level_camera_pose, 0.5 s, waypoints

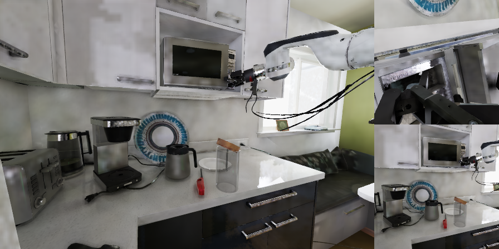R 245 -198 877, -88 21 42, -46 -24 -85, 88. Camera 368, 0 9 100, 100 -1 0
R561450469412521542454476415088

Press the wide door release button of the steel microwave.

R560451463411521541456486411088
